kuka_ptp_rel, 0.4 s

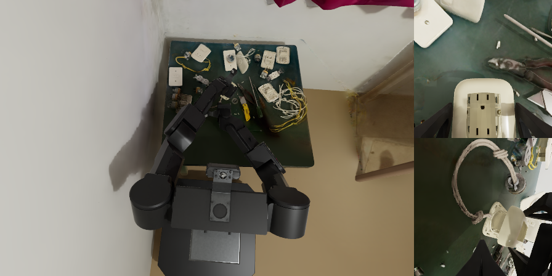R joints -29 6 42 -79 41 36 45, 534 -17 42, 79 7 -61, 61 5 79, 0. L joints 53 5 -42 33 29 -10 -43, 643 -47 49, 48 -37 -79, -60 -80 1, 66. Camera -12 46 1195, 30 1 -96, 7 -100 1

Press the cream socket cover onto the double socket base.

R: PTP_REL {A1 -1.89, A2 -1.44, A3 0.46, A4 4.70, A5 0.78, A6 -1.69, A7 -1.91}
L: PTP_REL {A1 -0.10, A2 0.15, A3 -1.51, A4 0.39, A5 0.83, A6 0.97, A7 0.05}
L: GRIP(60.1)
